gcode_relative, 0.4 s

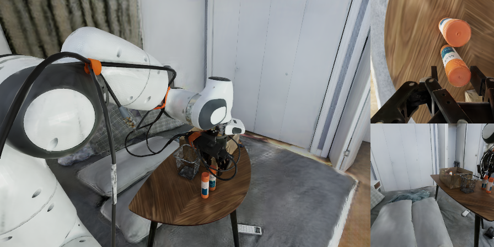R 492 -61 90, -1 0 -100, 18 98 0, 48. Camera -55 -319 603, 72 51 -47, 57 -82 -2

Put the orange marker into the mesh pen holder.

G91 G1 X0.0 Y0.0 Z0.0 A0.0 B0.0 C0.0 S48.0
